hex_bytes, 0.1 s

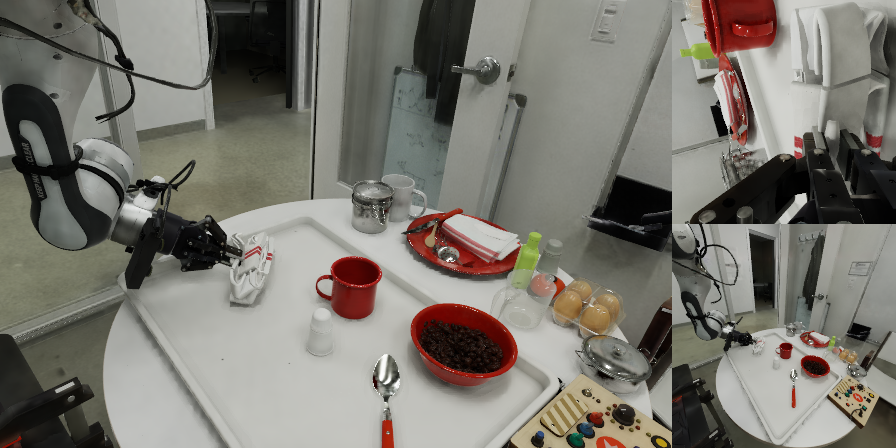R -162 502 732, 89 44 13, -45 89 4, 9. Camera 559, 3 50 87, 100 -6 0

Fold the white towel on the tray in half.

8008008007F5800803FFF
